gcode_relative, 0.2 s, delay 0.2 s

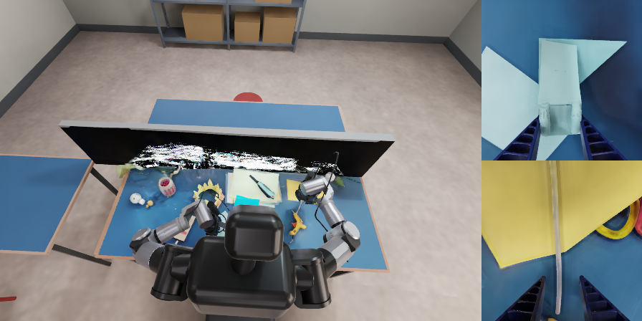R 439 -360 51, 19 -8 -98, -39 -92 0, 37. L 227 134 49, -6 -23 -97, -98 21 1, 40. Camera -95 9 1275, 55 1 -83, 4 -100 1

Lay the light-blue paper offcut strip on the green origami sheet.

T1 G91 G1 X0.0 Y0.0 Z0.0 A0.0 B0.0 C0.0 S35.4
T2 G91 G1 X1.2 Y0.5 Z16.3 A0.0 B-0.1 C0.0 S35.1
